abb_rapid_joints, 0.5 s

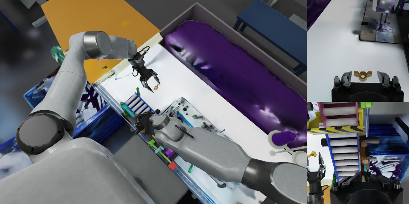R joints 31 75 -90 114 -89 27 -14, 261 205 190, 0 59 -81, -100 -2 -1, 8. L joints 166 51 -57 -43 -81 -40 48, 484 309 1, 9 -70 -71, -99 -14 1, 65. Camera 137 -34 1086, 24 25 -94, 73 -69 0
T_ROB_R: MoveAbsJ [31.1,75.5,-89.6,113.9,-88.5,27.2,-13.9], vmax, fine, tool0;
T_ROB_R: g_MoveTo 7.9;
T_ROB_L: MoveAbsJ [166.4,51.5,-57.2,-43.0,-81.5,-40.3,47.8], vmax, fine, tool0;
T_ROB_L: g_MoveTo 65.0;

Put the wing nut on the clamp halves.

T_ROB_R: g_MoveTo 0.0;
T_ROB_L: MoveAbsJ [166.3,51.5,-57.3,-42.9,-81.6,-40.3,47.8], vmax, fine, tool0;
T_ROB_L: g_MoveTo 25.2;
